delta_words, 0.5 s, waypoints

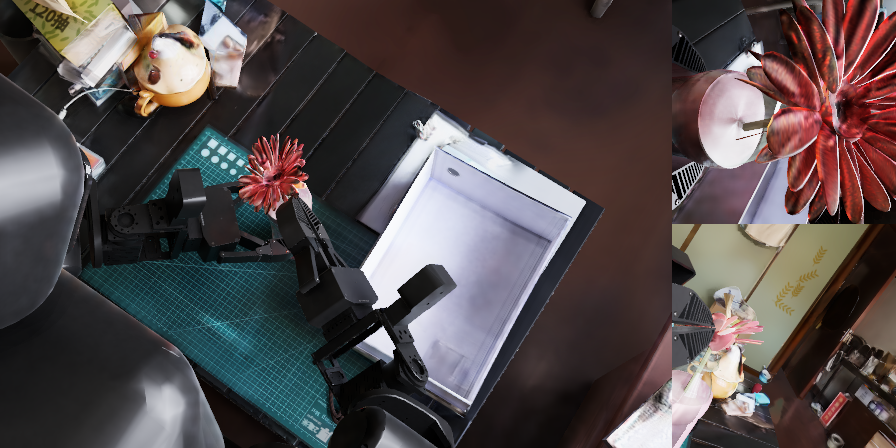R -52 904 360, -45 2 89, 50 83 24, 0. L -45 1036 405, 93 30 23, 24 0 -97, 62. Camera 1139, 0 94 35, 100 0 0

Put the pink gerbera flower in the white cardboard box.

R right 1 tipaway 0 open 40 L right 0 tipaway 0 close 41
